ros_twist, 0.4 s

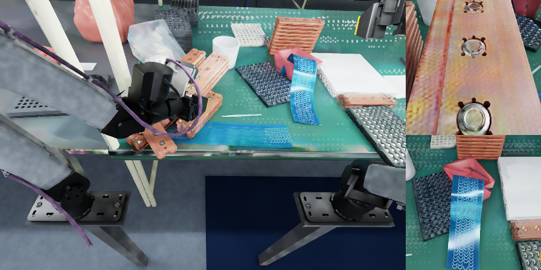R 274 -356 324, 84 -2 -54, -2 -100 0, 93. L 273 56 129, 77 -53 -35, -55 -83 4, 60. Camera -178 43 498, 64 -3 -77, -1 -100 3

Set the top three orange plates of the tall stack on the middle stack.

right_twist: {linear: {x: 0.000, y: 0.000, z: 0.000}, angular: {x: 0.00, y: 0.00, z: 0.00}}
right_gripper: {position: 0.093}
left_twist: {linear: {x: -0.005, y: 0.006, z: -0.108}, angular: {x: 0.23, y: 0.21, z: 0.00}}
left_gripper: {position: 0.020}
